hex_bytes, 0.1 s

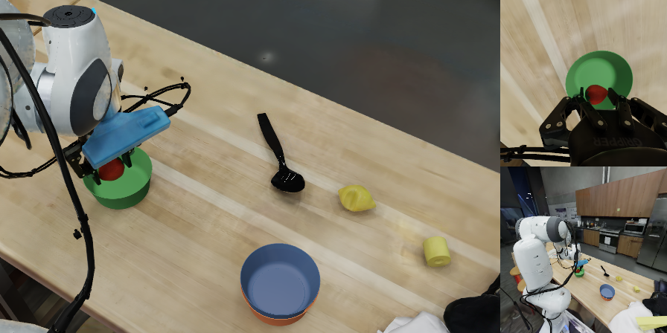R -244 870 671, 0 100 0, -78 0 -63, 59. Camera 897, 0 79 62, 100 0 0

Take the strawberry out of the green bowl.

7FD7FE7FC800800800558
